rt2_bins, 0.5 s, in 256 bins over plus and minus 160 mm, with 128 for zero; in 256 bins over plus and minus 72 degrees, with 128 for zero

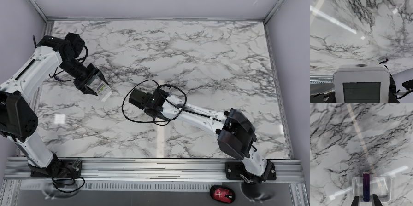R 251 -27 39, 25 -10 -96, -35 -94 0, 17. L 315 214 123, -26 -54 -80, 72 -66 22, 55. Camera 20 -7 863, 30 0 -95, 1 -100 0

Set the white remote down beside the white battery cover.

0 128 128 127 128 128 128 211 128 128 128 128 128 128 124
